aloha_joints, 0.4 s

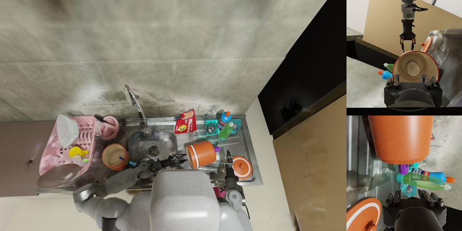R joints 51 -67 -125 136 -63 -12 -9, 330 -397 247, 90 -18 -39, 41 10 91, 49. L joints 41 -44 40 -105 38 -19 -12, 322 -114 220, 24 -97 -2, -40 -8 -91, 58. Camera 31 -9 1378, 47 -3 -88, -4 -100 1
[0.707, -0.769, 0.705, -1.825, 0.656, -0.331, -0.206, 0.65, 0.896, -1.162, -2.174, 2.373, -1.097, -0.209, -0.159, 0.55]

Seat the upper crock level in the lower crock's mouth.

[0.690, -0.707, 0.698, -1.968, 1.065, -0.173, -0.271, 0.47, 0.896, -1.163, -2.172, 2.374, -1.095, -0.207, -0.158, 0.56]
